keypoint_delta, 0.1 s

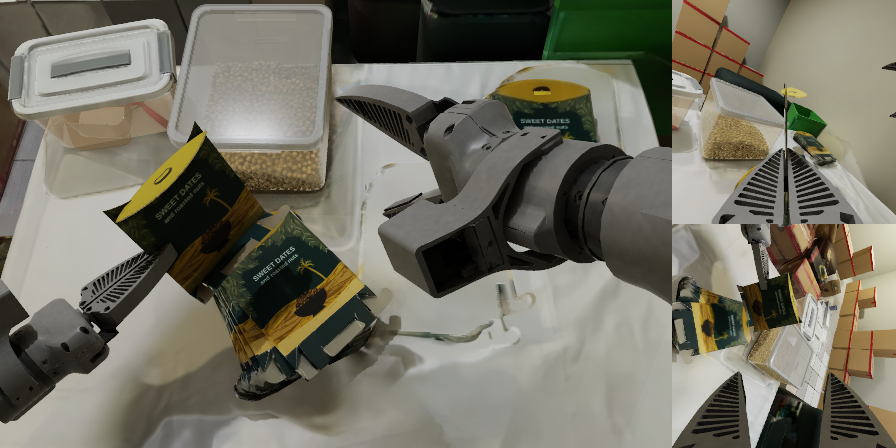R 9 456 289, -51 64 57, -34 -76 55, 108. L -245 643 277, 67 14 73, 69 -48 -54, 1. Camera 826, -5 90 44, 100 6 0

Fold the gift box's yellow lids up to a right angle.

R500500500501503497499496502 L477514499493501507500500500
